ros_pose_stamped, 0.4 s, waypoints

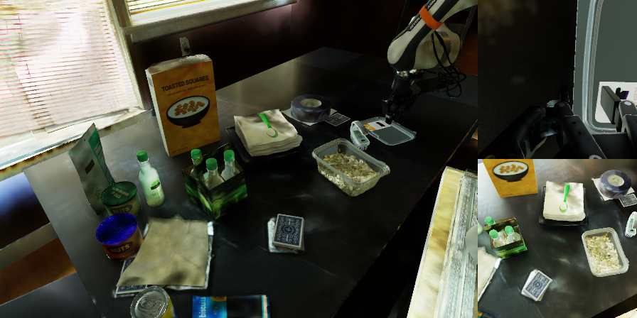R 298 -547 23, 0 0 -100, 53 85 0, 38. Camera 203 501 549, 49 -63 -60, -81 -58 -5
pose: {position: {x: 0.2980, y: -0.5472, z: 0.0226}, orientation: {x: -0.278, y: -0.961, z: -0.001, w: 0.001}}
gripper: {position: 0.0380}

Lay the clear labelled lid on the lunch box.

pose: {position: {x: 0.2967, y: -0.5474, z: 0.0141}, orientation: {x: -0.277, y: -0.961, z: 0.000, w: 0.000}}
gripper: {position: 0.0377}
